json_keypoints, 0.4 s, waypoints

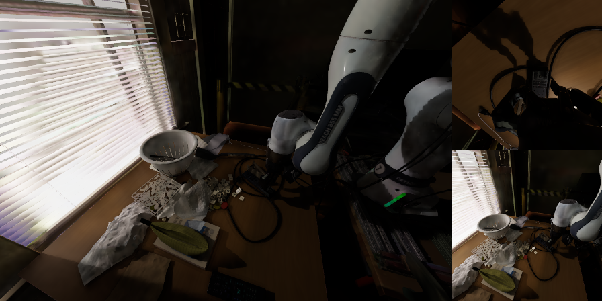R 394 26 50, 1 0 -100, 57 82 0, 59. Camera 476 481 596, 20 -74 -64, -97 -26 1
{"arm": {"points": [393.8, 25.7, 170.0, 371.9, -6.7, 49.8, 417.0, 58.3, 50.1]}}

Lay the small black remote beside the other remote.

{"arm": {"points": [401.2, 25.4, 140.7, 378.8, -7.8, 20.8, 423.9, 57.8, 20.7]}}
